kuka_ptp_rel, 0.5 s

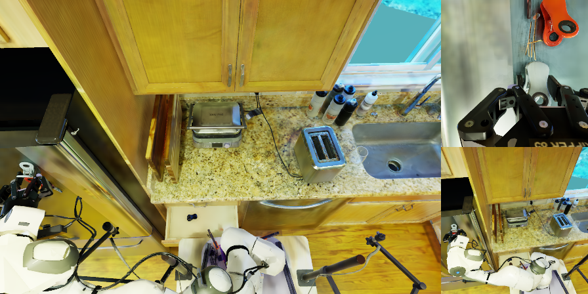R joints -27 -50 76 -74 -7 121 58, 664 -159 715, 28 -93 -23, 96 28 6, 36. Camera 126 175 1414, -1 -51 -86, -100 3 0

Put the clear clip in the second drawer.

PTP_REL {A1 6.75, A2 2.66, A3 -2.84, A4 -8.53, A5 -0.36, A6 9.34, A7 -2.54}
GRIP(0.2)
